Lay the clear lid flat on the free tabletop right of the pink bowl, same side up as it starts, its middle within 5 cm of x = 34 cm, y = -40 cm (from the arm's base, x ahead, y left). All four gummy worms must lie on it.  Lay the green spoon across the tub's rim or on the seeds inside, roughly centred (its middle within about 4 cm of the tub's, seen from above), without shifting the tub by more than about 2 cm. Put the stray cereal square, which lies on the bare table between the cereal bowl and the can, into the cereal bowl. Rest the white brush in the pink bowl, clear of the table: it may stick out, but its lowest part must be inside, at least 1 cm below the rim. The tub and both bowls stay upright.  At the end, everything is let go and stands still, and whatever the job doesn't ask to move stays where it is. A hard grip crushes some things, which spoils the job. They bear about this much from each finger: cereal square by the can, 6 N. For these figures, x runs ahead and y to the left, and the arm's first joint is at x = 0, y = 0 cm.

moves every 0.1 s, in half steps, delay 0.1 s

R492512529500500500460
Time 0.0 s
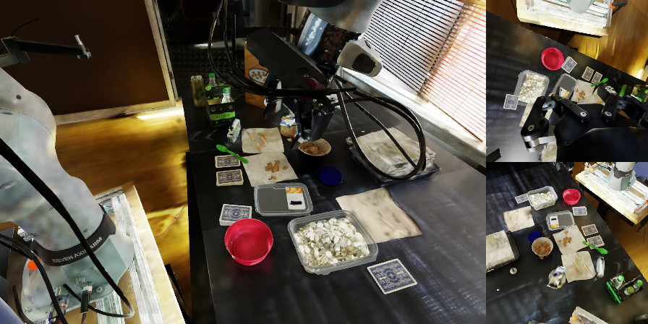C540 R514571350471595512448474581088e423469314

R483522559500500500460
R470542607499494498460
R460558646498490494466
R454568666498482490476
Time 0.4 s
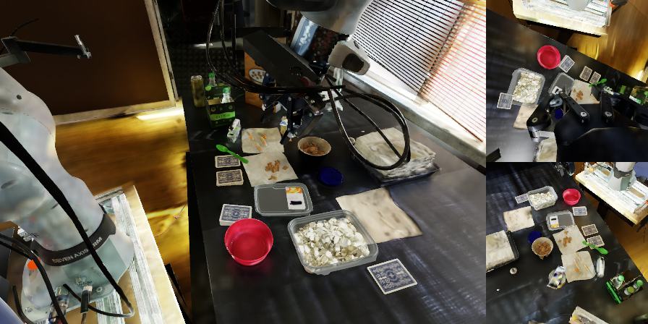C540 R512574358471595511445474580060e423469316

R450572674497474486486
R451572671498466484500
R454572668497460482500
R457570665498456479500
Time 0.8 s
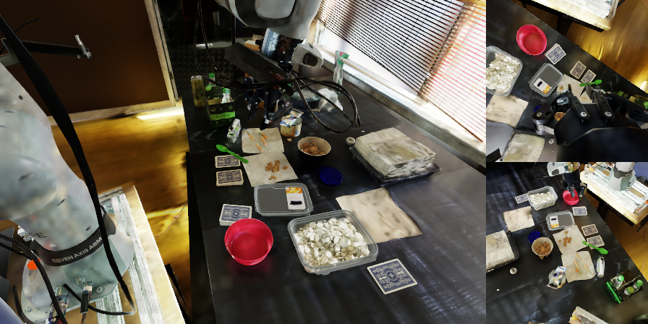C540 R503585388477597504429481568040e427470325

R460572661497454477500
R465570661498454475500
R471568666498454475500
R472568669501456476500
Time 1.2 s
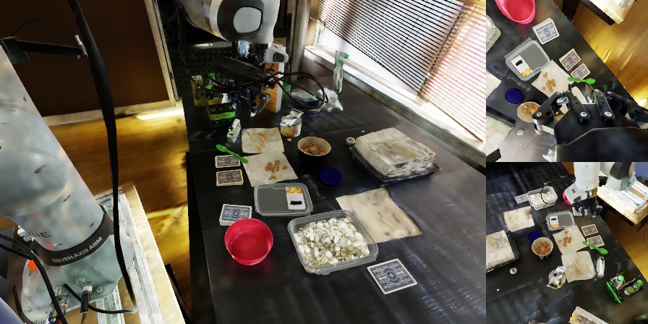C540 R494596412488599500413490548040e431473335

R474568673502458480500
R473570676502466484500
R473572676501474487500
R479572660501486491500
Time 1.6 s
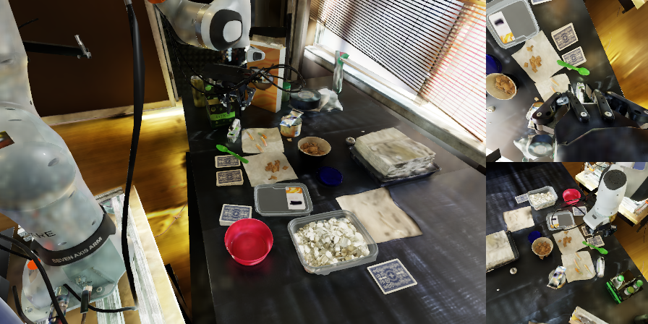C540 R487605437497600500404497529040e436479349

R485572642500494494500
R499568602
R507562571
R512542540
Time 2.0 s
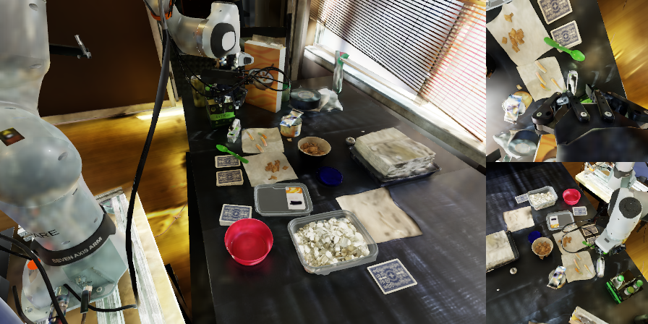C540 R483615453498600499403499526040e440487360

R514522524
R512506514
R511498511
R510496509
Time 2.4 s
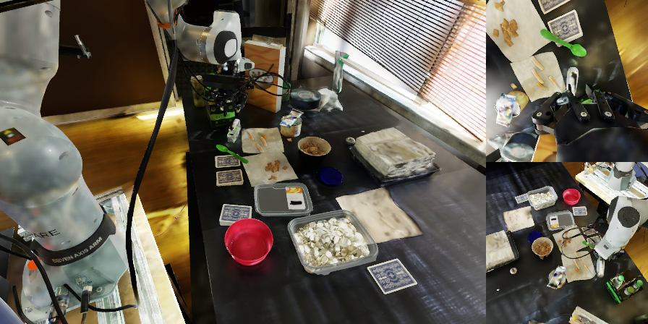C540 R484618455498600499403498526040e441490364

R509498505
R506500504
R503502503
R501502502
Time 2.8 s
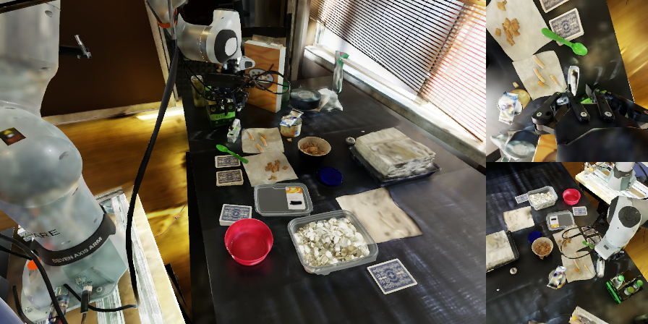C540 R485618456500600500404500527040e441490364

hold
hold
hold
hold
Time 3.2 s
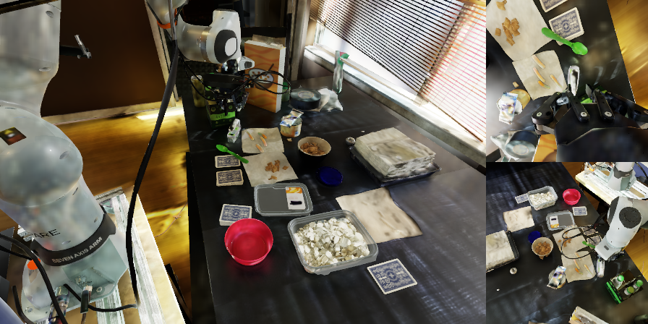C540 R484618456500600499404500527040e441491364

hold
R505520502500504500500
R509538505500508500500
R509556507500506500500
R508566510
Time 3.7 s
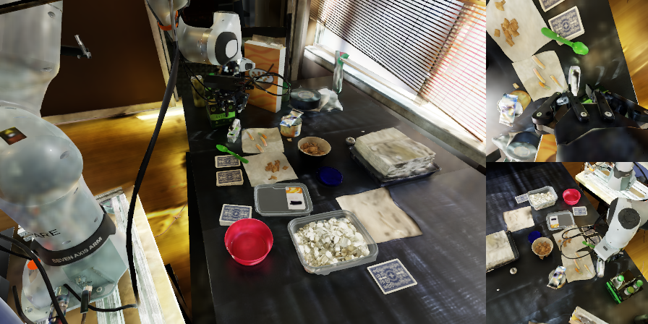C540 R485621456500600499404500529040e442492366

R506562508
R503552507
R502538506
R502528506
